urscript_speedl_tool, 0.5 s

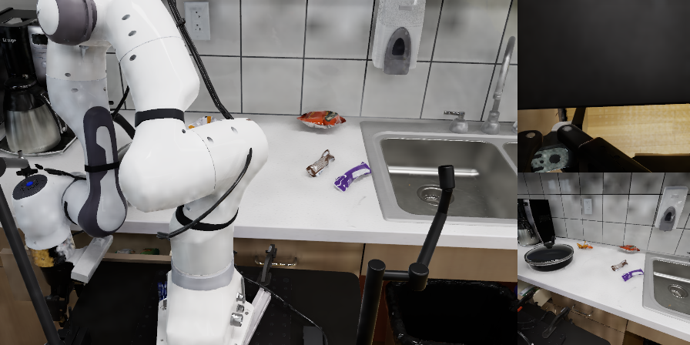R -412 893 843, 8 100 0, -12 1 -99, 87. Camera 950, 0 52 85, 100 -1 0

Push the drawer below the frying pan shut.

speedl(in_tool([-0.012, -0.143, 0.031, 0.43, -0.03, 0.04]), a=5)
rq_move(0)
